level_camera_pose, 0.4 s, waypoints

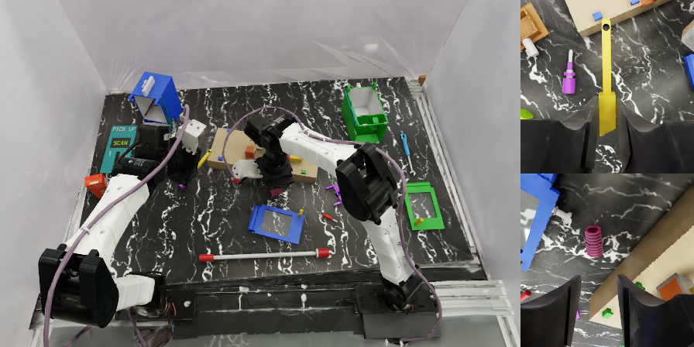R 33 909 517, -14 99 -3, -33 -2 94, 39. L -200 804 491, 37 72 59, 84 1 -54, 16. Camera 967, -2 86 51, 100 3 0
R508727379486599497467498594039 L450701373537572559584501446016

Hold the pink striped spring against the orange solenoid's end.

R507728377484598493465501594038 L450701373537572559584501446000
